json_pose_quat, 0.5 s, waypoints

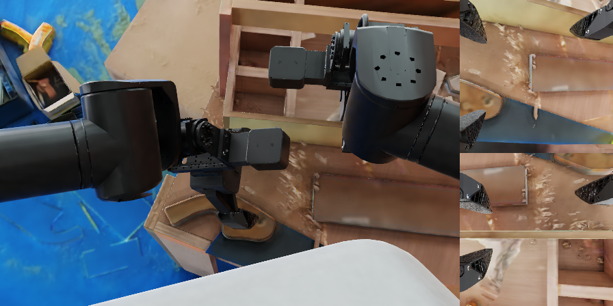R 444 -188 104, 0 -7 -100, 99 -12 1, 52. L 353 -47 64, -5 -50 -87, -99 12 -1, 92. Camera 144 6 922, 30 0 -95, -1 -100 0
{"right": {"position": [0.444, -0.188, 0.104], "rotation": [0.025, 0.748, 0.662, -0.024], "gripper": 0.052}, "left": {"position": [0.353, -0.047, 0.064], "rotation": [0.192, 0.640, -0.723, 0.174], "gripper": 0.092}}

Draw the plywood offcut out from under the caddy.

{"right": {"position": [0.445, -0.187, 0.118], "rotation": [0.030, 0.747, 0.664, -0.025]}, "left": {"rotation": [0.194, 0.641, -0.722, 0.173]}}
